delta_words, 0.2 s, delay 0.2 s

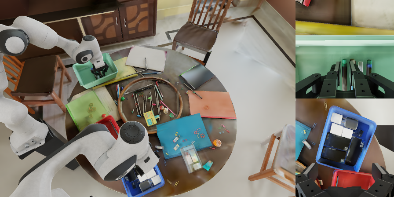R -42 805 180, 0 100 0, -73 0 -69, 85. L -335 1074 845, 4 100 -6, -88 1 -47, 15. Camera 1122, 0 86 51, 100 0 0

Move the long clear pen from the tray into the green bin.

L right 31 up 76 near 8 ccw 3 open 1
